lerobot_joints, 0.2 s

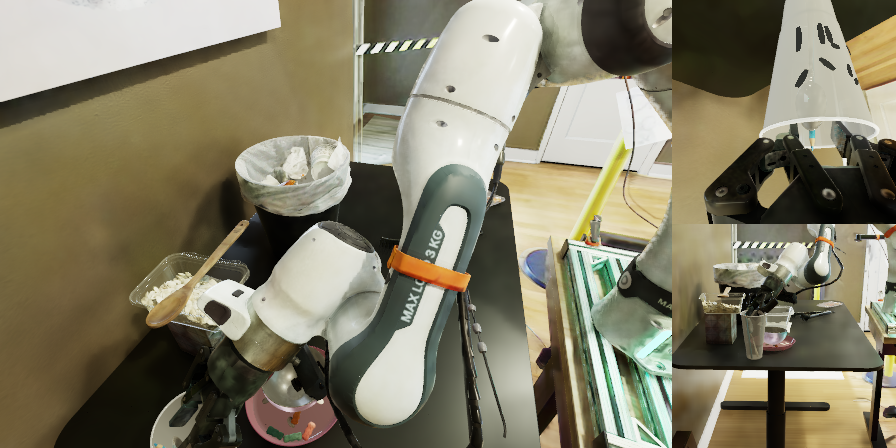R joints 12 48 27 -110 2 198 -29, 618 468 165, 48 56 -68, -76 65 0, 40. Camera 345 556 642, 33 -73 -60, -92 -38 -4
{"j1.pos": 11.5, "j2.pos": 47.5, "j3.pos": 27.1, "j4.pos": -109.9, "j5.pos": 2.1, "j6.pos": 198.2, "j7.pos": -29.2, "grip.pos": 45}

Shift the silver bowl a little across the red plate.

{"j1.pos": 10.1, "j2.pos": 47.8, "j3.pos": 28.3, "j4.pos": -110.4, "j5.pos": 1.6, "j6.pos": 198.7, "j7.pos": -30.3, "grip.pos": 56}
